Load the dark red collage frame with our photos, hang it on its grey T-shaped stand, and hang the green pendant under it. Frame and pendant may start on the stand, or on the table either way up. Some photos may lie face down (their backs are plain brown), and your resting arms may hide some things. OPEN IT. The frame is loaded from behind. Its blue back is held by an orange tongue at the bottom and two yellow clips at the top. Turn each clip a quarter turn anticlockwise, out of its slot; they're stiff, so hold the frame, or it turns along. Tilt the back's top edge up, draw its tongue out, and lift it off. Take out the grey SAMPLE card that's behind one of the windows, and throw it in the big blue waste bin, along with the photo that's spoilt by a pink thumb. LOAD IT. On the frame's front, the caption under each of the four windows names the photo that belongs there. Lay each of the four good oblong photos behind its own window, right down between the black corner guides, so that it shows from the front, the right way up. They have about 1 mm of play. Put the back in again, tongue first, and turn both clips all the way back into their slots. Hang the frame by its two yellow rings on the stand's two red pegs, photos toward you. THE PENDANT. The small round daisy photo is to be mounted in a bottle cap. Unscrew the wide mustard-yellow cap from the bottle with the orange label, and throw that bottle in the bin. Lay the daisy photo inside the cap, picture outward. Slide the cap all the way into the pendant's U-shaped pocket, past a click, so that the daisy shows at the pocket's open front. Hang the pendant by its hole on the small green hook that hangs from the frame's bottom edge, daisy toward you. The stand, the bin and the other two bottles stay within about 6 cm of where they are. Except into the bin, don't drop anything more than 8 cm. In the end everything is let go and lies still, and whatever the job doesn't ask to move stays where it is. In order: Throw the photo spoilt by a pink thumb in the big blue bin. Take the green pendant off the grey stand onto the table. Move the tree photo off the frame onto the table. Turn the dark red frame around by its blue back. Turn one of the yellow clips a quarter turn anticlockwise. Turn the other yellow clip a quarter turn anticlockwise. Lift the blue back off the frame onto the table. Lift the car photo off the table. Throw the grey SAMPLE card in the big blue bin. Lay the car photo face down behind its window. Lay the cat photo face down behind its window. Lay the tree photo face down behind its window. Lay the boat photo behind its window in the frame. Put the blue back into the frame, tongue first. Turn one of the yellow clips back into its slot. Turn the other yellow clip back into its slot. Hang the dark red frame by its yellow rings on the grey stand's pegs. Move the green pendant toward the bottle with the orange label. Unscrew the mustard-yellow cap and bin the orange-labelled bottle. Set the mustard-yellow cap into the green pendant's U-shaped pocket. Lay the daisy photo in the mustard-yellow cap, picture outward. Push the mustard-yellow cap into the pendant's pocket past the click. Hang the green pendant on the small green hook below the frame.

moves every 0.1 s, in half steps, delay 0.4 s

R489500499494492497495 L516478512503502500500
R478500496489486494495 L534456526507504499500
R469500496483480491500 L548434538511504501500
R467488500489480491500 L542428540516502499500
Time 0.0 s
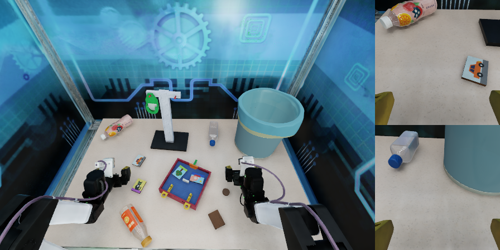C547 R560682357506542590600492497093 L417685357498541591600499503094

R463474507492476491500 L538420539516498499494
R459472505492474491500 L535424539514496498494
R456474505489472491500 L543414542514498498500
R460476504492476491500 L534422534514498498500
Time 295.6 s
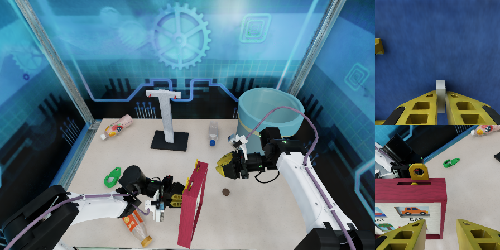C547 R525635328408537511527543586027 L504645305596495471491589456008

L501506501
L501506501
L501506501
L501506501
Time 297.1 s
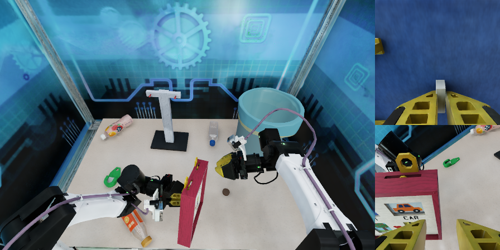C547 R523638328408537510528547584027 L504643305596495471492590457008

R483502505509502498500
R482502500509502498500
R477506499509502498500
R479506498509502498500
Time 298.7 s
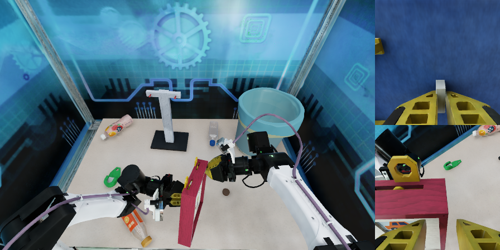C547 R516639328408536512528543586028 L504643305596495472492590457008

R500500500500498500489
R499500499500498500494
R499500499500498500493
R499500499500498500493
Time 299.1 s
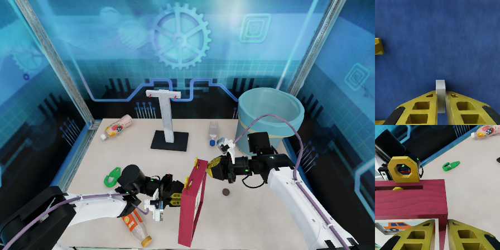C547 R516639329408536514529542586007 L504644305596495471492590457008

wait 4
L500500500500500500522
L500500500500500500522
L500500500500500500516
R499496499494500503493
R500494500493500504493
R500494500493502504493
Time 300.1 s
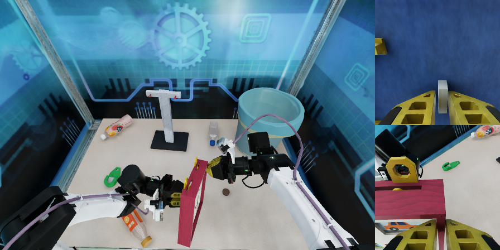C547 R516640329408537514529540587007 L504643306596495472492590457028

R510490499496502504493 L477502504
R521484497 L457504509
R519484497 L441514518490490504505
R514486495 L433524515477482507505
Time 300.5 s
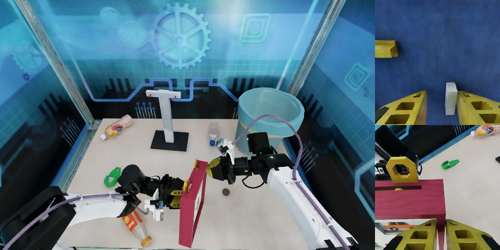C547 R516640328408538513529540587007 L504643306596495472493590457028

R506492495 L434526508468476510507
R503492497500498506493 L437522511466472510505
R504490499500498506493 L438524521463466509507
R503490500500498506493 L439534528457464512505
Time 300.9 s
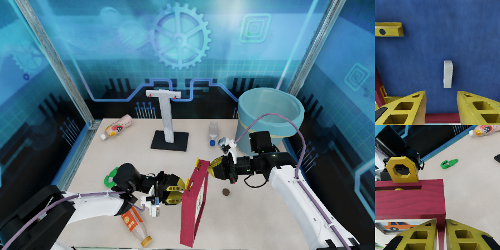C547 R518639328409538514530541586007 L497646310598495479495588454033

R503490500 L440544530451462514507
R501494499 L442550531448462514505
L440552530448462514508
L438556529447462516505
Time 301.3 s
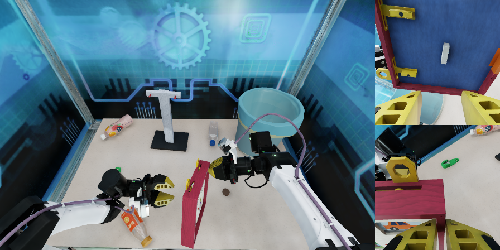C547 R518639328408538513529541586007 L488647313600496495501582443041

L436560528445460514507
L438562527445462514505
L438566524443462514508
L438568524443462514505
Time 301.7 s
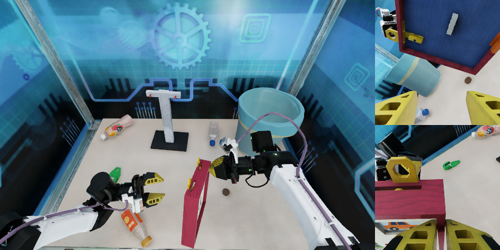C547 R518638328408536513528542586007 L480649317599500513509573433049

L437570519443462514507
L437572517443462514505
R491496519504516496493 L436574515443462514507
R480490537506530492493 L436570515444462513505
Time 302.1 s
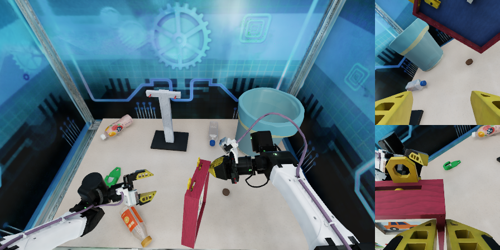C547 R518638328408536513528542586007 L470653323594508532521561424058

R472488552509544486493 L437564517447462510507
R469482561515552484493 L437554519450462510505
R471476572518558484493 L438542521453462508507
R477476582521564484493 L438536521456462508505
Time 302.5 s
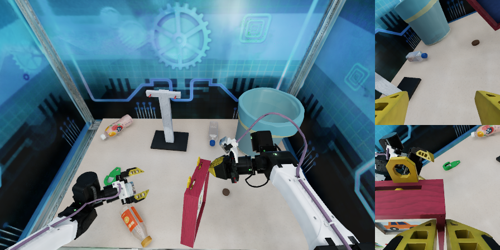C547 R518638329408536514530543585007 L461659328585522548534546418066

R480474588522568486493 L438536518456462508508
R484466590525570486493 L438538518456462508505
R488458594528572486493 L438540518456462508500
R491448600532572487493 L437544517453460508500
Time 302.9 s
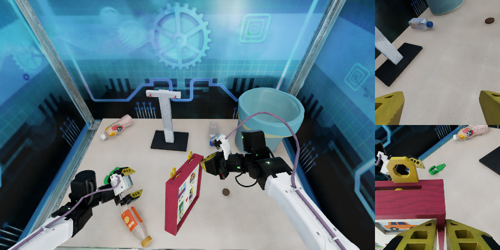C547 R511638334415544529547539579007 L451667332572538558549531419075

R490438609536574489493 L437548514453460508500
R490430611537574491493 L437548514453460508500
R490424609540576494493 L437546514454460506500
R492418607543576494493 L437546514454460506500
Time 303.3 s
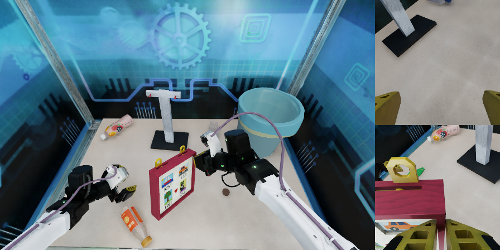C547 R505640341432554549570529565007 L440671338556553564565519427081

R493416603544576495493 L437544511454460506500
R496412600544576495493 L437542511456460508500
R499410598543578497493 L439542510456460508500
R502410592543578497493 L437544508456458508500
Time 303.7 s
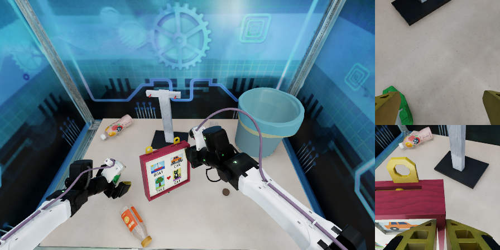C547 R500640351453559566586516548007 L430676342540568562578510439081

R506416584541578495493 L437544505454458506500
R509424576538576495493 L438544502454458506500
R519432553533564497493 L455534495464468502500
R527438545530552500493 L462532491467472503500
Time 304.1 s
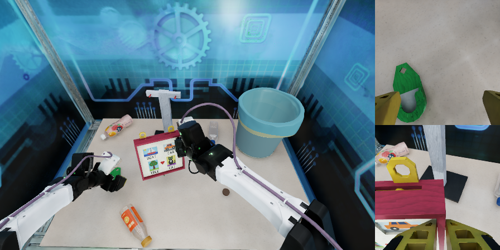C547 R493636363475555580596504528007 L421681347524580555588505454081

R535440539528542501493 L467530487469474501500
R530440543528536504493 L466530493469476501500
R526442538528532504493 L472526490473478500500
R525446537527528506493 L482522484479486500500
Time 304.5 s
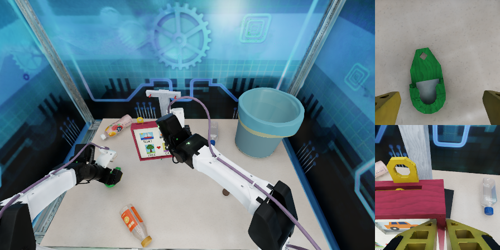C547 R490634371493551586599497510007 L413684350513588547595504468081

R529446535527528506493 L493518480485492498500
R531444537525526507493 L498514480486494496500
R532444538525526507493 L500514482488496495500
R529444538525524507493 L500514482489496497500
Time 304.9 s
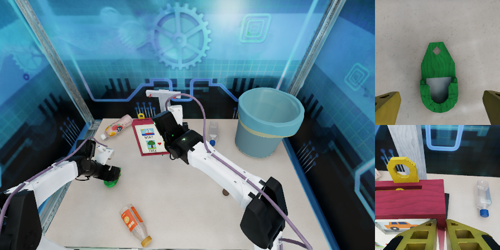C547 R489634375499550587600494505007 L409687352506592539597503478081

R527446535527524506493 L499512484489496497500
R524448530525522504493 L501512486489498497500
R521448524524520505493 L502508490492498497500
R522446521525520504493 L500504494
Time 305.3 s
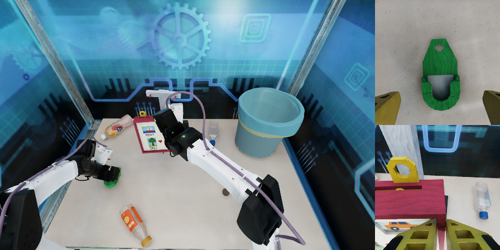C547 R490633378500549587600495503007 L408687352506592538598503479081

R520444519527520506493
R520444519527520506493
R520444519525520507493
R520446519524520505493
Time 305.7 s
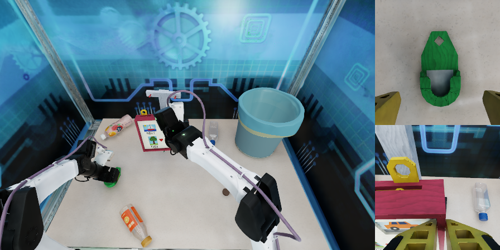C547 R491634379501549587600495501007 L408689350506594534598501480081

R519448518524518505494
R516454518522516507493
R512466513518514505493
R511476509514510504493
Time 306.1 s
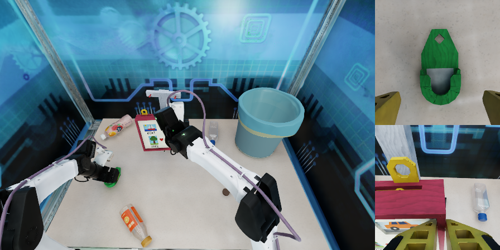C547 R491633380502549587600494501007 L408689349506594533598501480081

R507486505507506502494
R503494500
hold
hold
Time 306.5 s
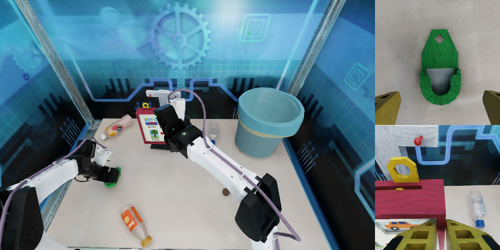C547 R493628382507541591600497494007 L408689349506594533598501480081

R499504499
R499504499
R499504499
hold
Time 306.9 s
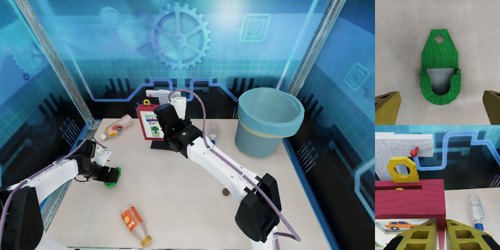C547 R494626382508539592600497492007 L408689350506594533598501480081

hold
R499504499
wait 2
R501502504500500500493 L501514504504500502500
R502502511501500501494 L500530508507500502500
R503502516 L498544510508498500500
R505500520503500503493 L500554506507498502500
R499500520 L500546503
R493500519504498504493 L500536503
R491498519505498506493 L500528503504498502500
R489496521505498506493 L500530497
R492494518507498505493 L500534492497498500500
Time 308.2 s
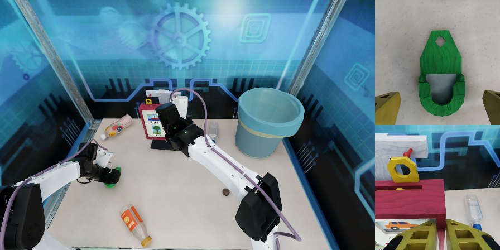C547 R495627383510539592600497491007 L408694351506593535598501480081

R491494517507498505493 L501534489
R489494512504496504493 L501534489
R490496509504496504493 L502532487496498501500
R490498509 L501526489
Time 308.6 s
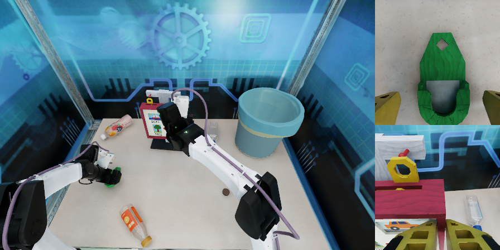C547 R496627385510539592600498490007 L408696352506593537598502481081

R491498508 L501522489
R493500507 L499516490
R494502505 L500514492
R496502504 L500514492
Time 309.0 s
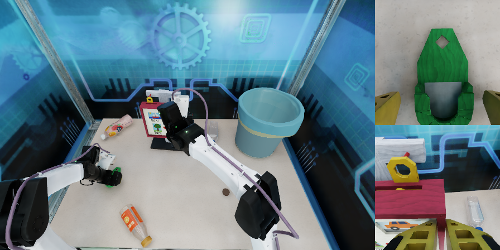C547 R496627386509538592600499491007 L408699351506593535598501481081

R497504503 L499514490
L499514490
L499510493
R501496499 L499504499
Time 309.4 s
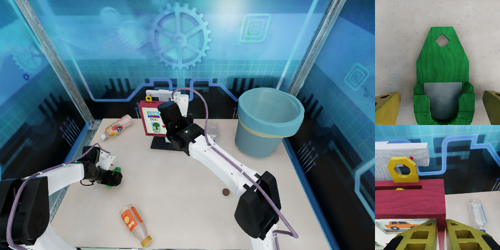C547 R495626387507537593600500492007 L408700351506594535598501481081

R501496499
R501496499
R501496499
R501496499
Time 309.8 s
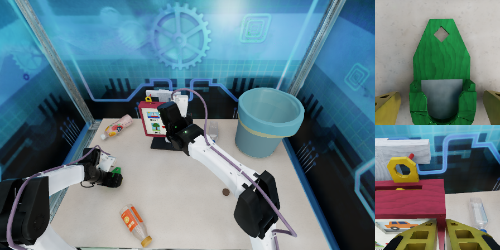C547 R494627387507537593600500492007 L408701350506594534598501481081

R501496499
R501496499
R501496501 L499502499500500500460
R501496504 L500502497500500500460
R503498506 L500502497500500500460
R501498507 L501500499500500500460
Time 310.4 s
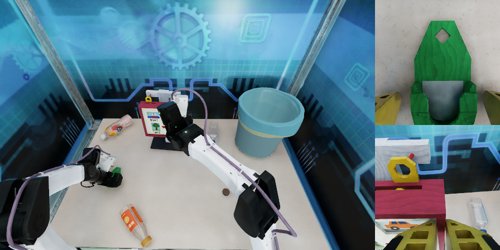C547 R494627387507537593600500492007 L408701350505594535598501482081

R500500506 L500500500500500500460
R496502504 L500500500500500500460
R496504504
R496506504
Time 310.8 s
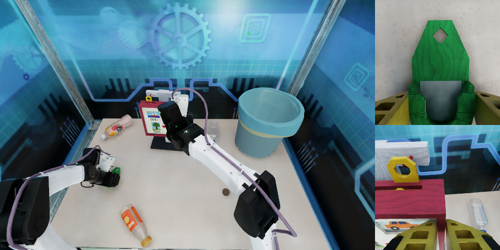C547 R495627387508537593600500492007 L408701350505594535598501482056

R496506504
R497506503
R499504501
hold
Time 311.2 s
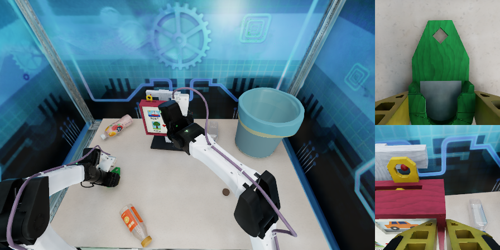C547 R495626387508536593600501492007 L408701350505594535598501482056

hold
hold
R500500503 L499492501503500500490
R500500506 L498484504506500500490
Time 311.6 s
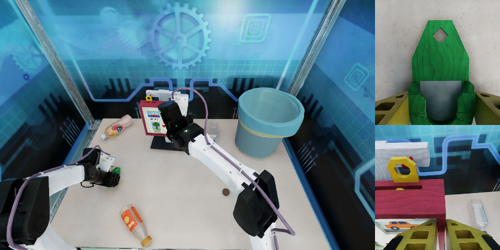C547 R495627388507537593600500492007 L408701350505594535598501482056

R501502507 L500472506507500499490
R501504507 L501460507508502500490
R501506507 L527450497508500500490
R500504506 L553442484508498500490
R498502504 L568442474506496500490
R498502504 L578452462500494497490
R500502506 L573464456497488497490
